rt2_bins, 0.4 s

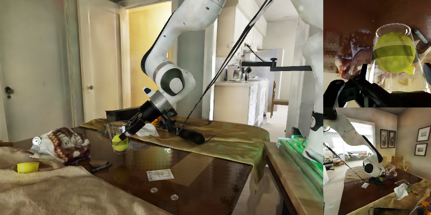R 685 40 92, 70 34 -63, -43 90 0, 84. Camera 320 717 321, 29 -94 -16, -96 -29 -1

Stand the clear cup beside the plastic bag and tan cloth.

0 128 127 129 128 127 128 14
